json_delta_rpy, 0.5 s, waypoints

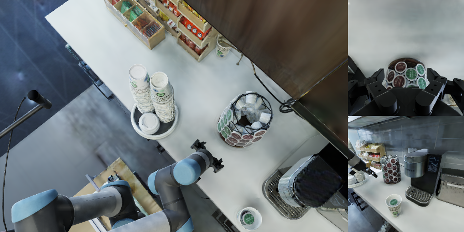R 464 12 154, 54 0 -84, -2 100 -2, 85. Camera 245 -17 1240, 18 22 -96, 75 -66 -1

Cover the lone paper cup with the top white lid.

{"arm": {"position": {"x": -91.1, "y": 221.9, "z": -10.5}, "rotation": {"roll": 0.9, "pitch": -6.6, "yaw": 23.8}}}
